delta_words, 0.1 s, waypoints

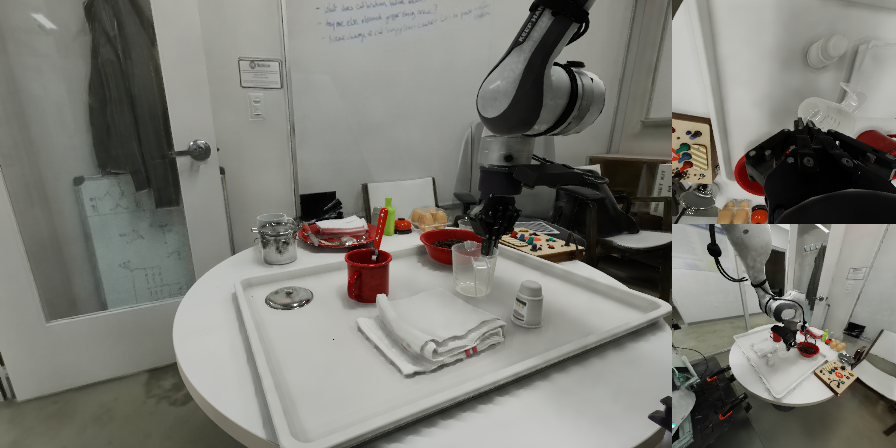R 289 233 613, -7 100 -2, -88 -8 -46, 4. Camera 319, -1 26 96, 100 3 0

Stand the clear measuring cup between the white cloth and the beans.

R left 5 down 4 away 16 tipaway 1 ccw 1 tipleft 1 close 4
